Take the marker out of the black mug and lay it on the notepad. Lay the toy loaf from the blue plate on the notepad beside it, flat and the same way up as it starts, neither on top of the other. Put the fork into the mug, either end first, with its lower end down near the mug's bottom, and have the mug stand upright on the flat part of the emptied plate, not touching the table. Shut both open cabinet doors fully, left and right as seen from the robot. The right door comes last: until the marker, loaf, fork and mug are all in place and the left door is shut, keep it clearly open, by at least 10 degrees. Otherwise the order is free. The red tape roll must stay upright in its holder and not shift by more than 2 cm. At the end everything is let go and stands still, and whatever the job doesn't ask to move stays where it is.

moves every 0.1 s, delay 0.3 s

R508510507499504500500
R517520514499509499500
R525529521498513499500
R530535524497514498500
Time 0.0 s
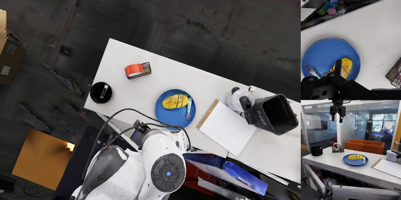C587 R498668227489599508424487563088e436603124

R532536525497515498500
R525527520497512498500
R526525520497512498500
R527523521497513498500
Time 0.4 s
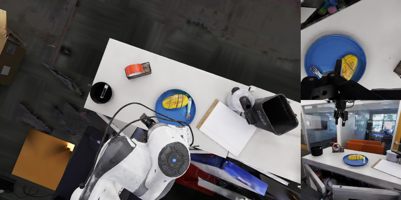C587 R503675232491599508431488571088e439601129

R531525525497515497500
R527520521498512497500
R528522523497512497500
R529524524497513497500
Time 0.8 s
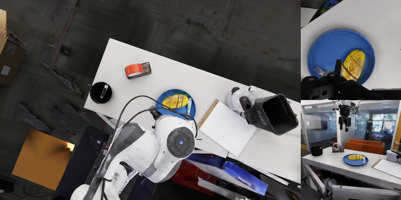C587 R510685238492599507440490579088e443600138

R532526526497514497500
R527521522497512498500
R528523523497511498500
R529525524498511498500
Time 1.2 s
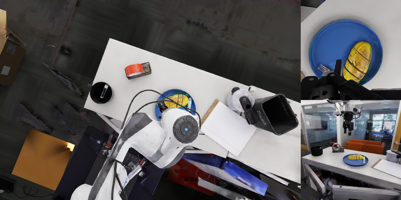C587 R517693243495600506450492586088e448601146

R532528526498512498500
R527523522498510498500
R524524520497510498500
R521523518497510498500
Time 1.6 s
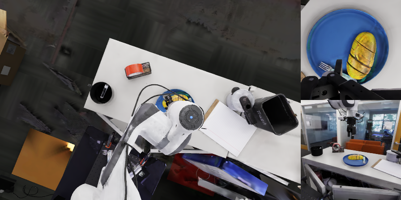C587 R523701249496600505460494591088e454602155

R519521516498510498500
R517518515498509498500
R516515513499508498500
R514511511499507498500
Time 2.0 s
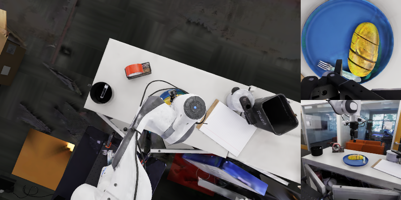C587 R529710254497600502470497595088e459605163

R511506508499505498500
R510505506499505498500
R508505505499505498500
R508506504499505498500
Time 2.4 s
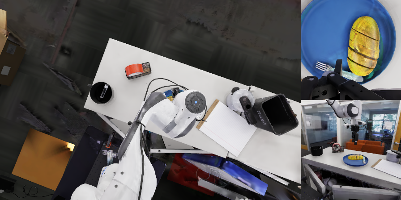C587 R532715256498600502476498597088e462606167

R507507504499506498500
R507508504499506498500
R506505504499504498500
R506503504499503498500
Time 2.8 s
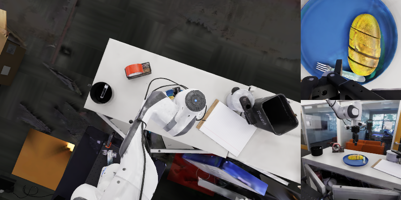C587 R533717257499600501480499598088e463607169

R505500504
R505498504
R504498504
R504498504
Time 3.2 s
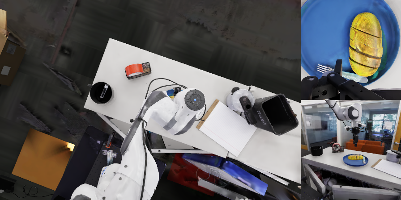C587 R533719257499600500483500599088e463608170

R503499504
R502500503
R500500502
hold
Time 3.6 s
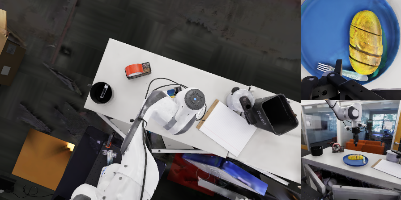C587 R534718257500600500484500599088e463608170

hold
hold
hold
hold
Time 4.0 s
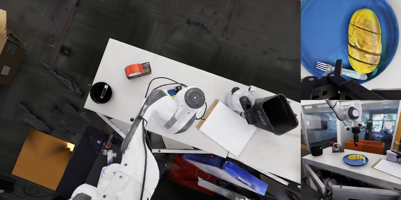C587 R534719258501600500485500599088e464609172

R500511499
R501523500
R502537501
R503548501
R502546500
R501546499
R500542499
R499531498
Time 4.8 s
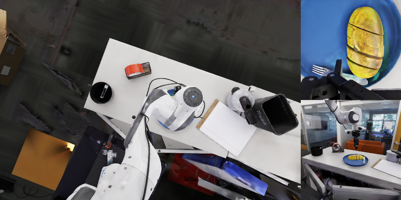C587 R535728259501600499484501599088e466611175

R498527498
R497523498
R497521498
R496519498502500502500
